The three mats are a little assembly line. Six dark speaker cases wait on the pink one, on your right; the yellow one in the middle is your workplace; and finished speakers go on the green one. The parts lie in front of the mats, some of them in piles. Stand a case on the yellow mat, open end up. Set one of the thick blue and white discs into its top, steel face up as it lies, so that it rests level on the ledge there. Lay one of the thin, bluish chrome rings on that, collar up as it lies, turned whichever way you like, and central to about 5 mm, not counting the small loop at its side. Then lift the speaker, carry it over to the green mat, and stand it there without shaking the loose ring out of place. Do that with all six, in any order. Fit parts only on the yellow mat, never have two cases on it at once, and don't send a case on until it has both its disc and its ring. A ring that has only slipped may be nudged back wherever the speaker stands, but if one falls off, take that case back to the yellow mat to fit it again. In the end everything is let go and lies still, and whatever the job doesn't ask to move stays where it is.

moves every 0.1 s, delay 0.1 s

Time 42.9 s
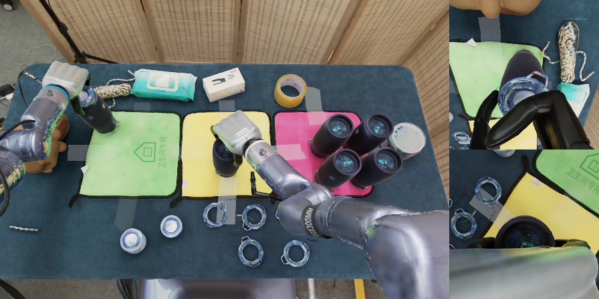C570 R503668316478597485443500582075e552568254 L406667353514599500501500600074e421580257

R499510500 L501511500
R500509499 L501510498
R501505500 L500507499
R501504500 L500504500
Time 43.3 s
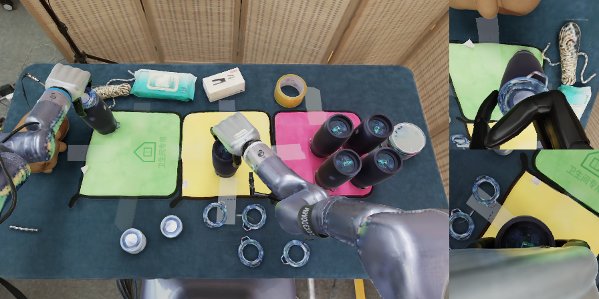C570 R503671316478596485443500582075e551571254 L406670353513599500501500600074e421583257

R500502500500500499516 L501502500500500500518
R500501499500500499516 L501502499500500500518
R500501499500499500510 L501502499500500500510
R502503498 L501503498
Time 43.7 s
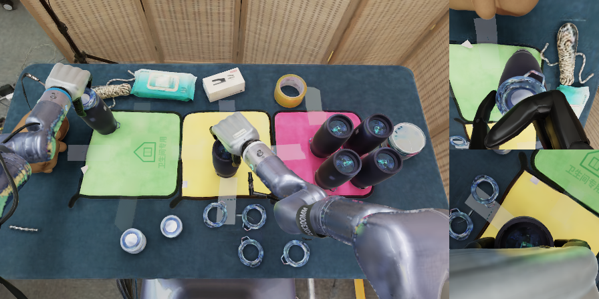C570 R503671317479597486443500582077e551571254 L405670354513599501501499600078e421584257

R502503499 L501504497
L501503498
L501503498
L501502499
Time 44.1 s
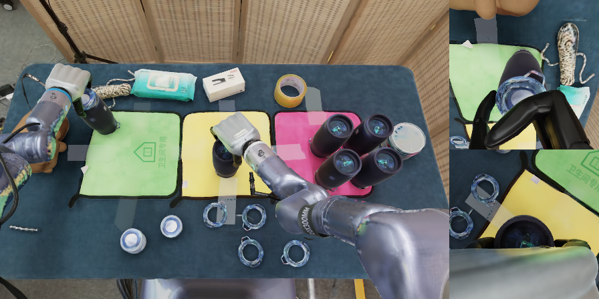C570 R503672317479597485443500582077e551571254 L406670353513599501501499600079e421584257

R500494499 L501494500
R500487499 L500487500
R501477500500501500500 L499477500500501499500
R502473499500502501500 L499472499500502499500
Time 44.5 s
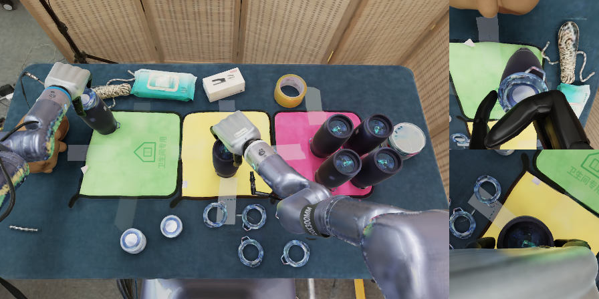C570 R503668316479597485443500582077e552568253 L406667353514599500502500600079e420581257

R513477493500504502500 L503478490500505499500
R524483486499505503500 L506487479499508499500
R519492491499503502500 L504495484499504499500
R519495491500503501500 L504496481500505498500
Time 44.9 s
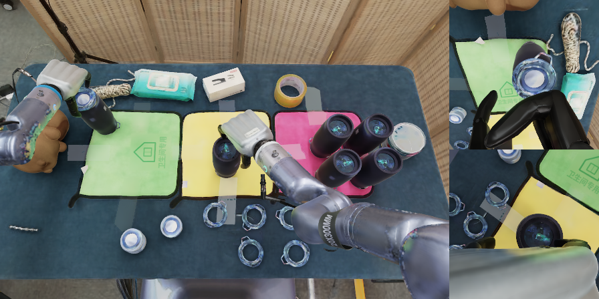C570 R509661313475596485447500585077e556560250 L408661348515599497509501600079e413572253

R523495484499504502500 L509497473500509498500
R526496483499504502500 L508498470499509498500
R521505484499504502500 L507497470499509498500
R516516481499505503500 L509498468499510498500
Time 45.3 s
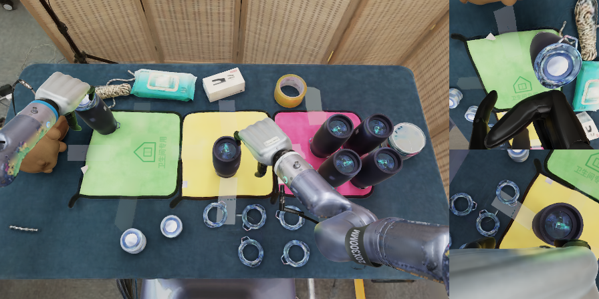C570 R517659306472595485451499587077e563558248 L412660337517598494521502598079e404568246

R515521478498505502500 L508499467499510498500
R511526479498505502505 L509501467499510498500
R507529482499505503505 L509503466499510498500
R506532481498505503500 L509505466498510498500
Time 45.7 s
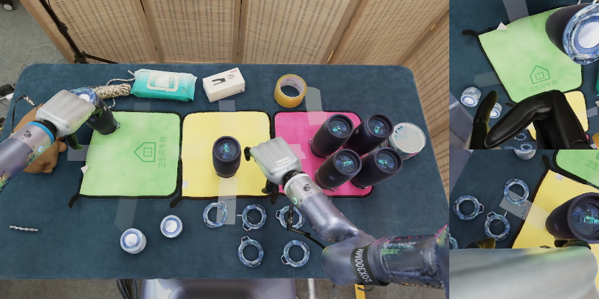C570 R522668298467593485457499590078e566565250 L417660324519598490536503593079e394567237

R505532481498505503500 L508507467499511499500
R503533482498505503500 L507509468499511499500
R502533482498504502500 L508511467499511499500
R501532483499504502500 L508512469500512500496
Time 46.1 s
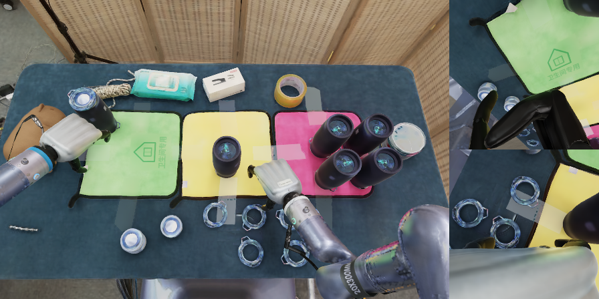C570 R523681291463592485463500593078e567580254 L422664310521597484550503587079e387569229

R501532484499505503500 L509514469499511498500
R500533483498505503500 L508516469499510498500
R500528486498504503500 L509517470499511499500
R499524487499503502500 L511519470498511498500
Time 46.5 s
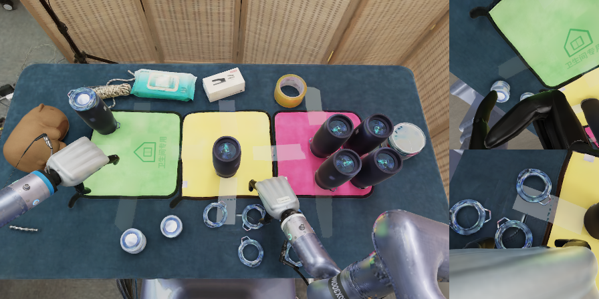C570 R524694284458590486470501595078e567595254 L425670298520596480563503578079e385570227

R500521489500503502500 L510519471498511498500
R500516491499503502500 L509520472499511498500
R501511494 L509521472499510498500
R500509496 L510521472498510498500
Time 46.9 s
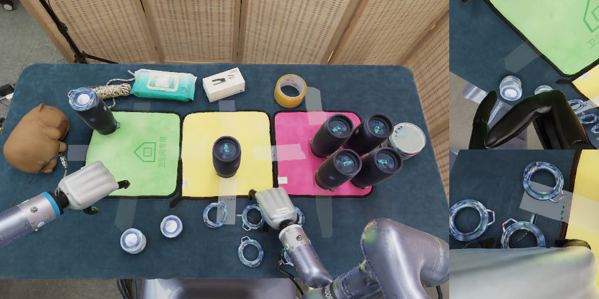C570 R524702280456589486473501596078e568605252 L430677286519595475575503566079e384574227

R500505497 L510521472498511498500
L509521473499511498500
L508519476499509498500
L505513484499506498500
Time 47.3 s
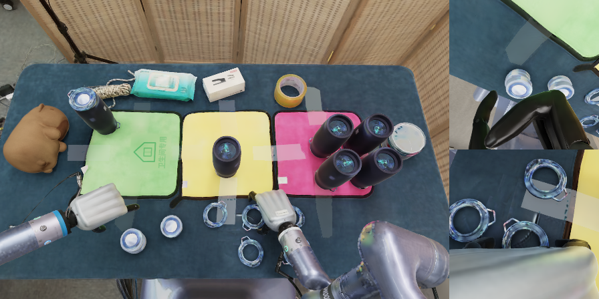C570 R524704279455588487474501597078e568607252 L434686275517594470584502554079e384581229

L505510487499505499500
L504510487500505499500
L504510488500505499500
L503508490499503499500
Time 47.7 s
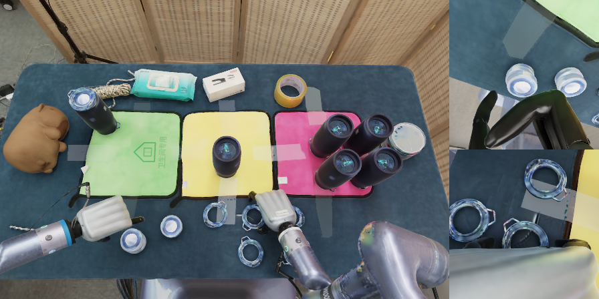C570 R524704279455588487474501597079e568607252 L436690269516593468588501547079e384585229

L502506492499503499500
L501505494
L501505495500502500500
L502504495
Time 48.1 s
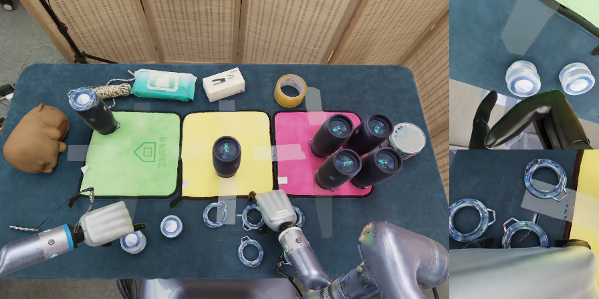C570 R524704279455588487474501597079e568607252 L437692266516593467590500544079e384588230

L501505494500502500500
L501505494500502500500
L501503496
hold
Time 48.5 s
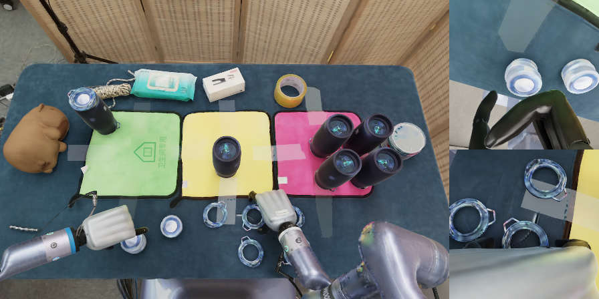C570 R524704279455588487474501597079e568607252 L438694264515593466591500542079e384589230

hold
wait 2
R499505500 L500506499
R499510499 L501512499
R498512498 L501513499
